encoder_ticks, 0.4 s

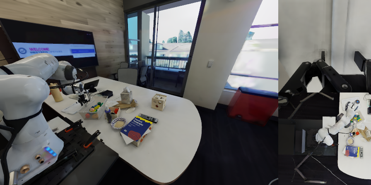R joints 40 76 12 -67 -19 141 46, 472 542 18, -1 0 -100, -17 99 0, 61. Camera -6 -540 655, 78 45 -44, 49 -87 -1
2498,2911,2190,1291,1837,3648,2576,61

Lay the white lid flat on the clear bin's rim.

2499,2906,2185,1284,1838,3650,2576,56
